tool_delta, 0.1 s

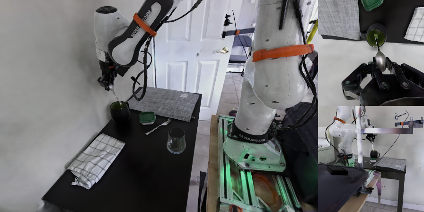R -255 335 676, -24 93 27, -32 18 -93, 34. Camera 572, -2 56 83, 100 3 0

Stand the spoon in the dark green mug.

R514506561499498502466
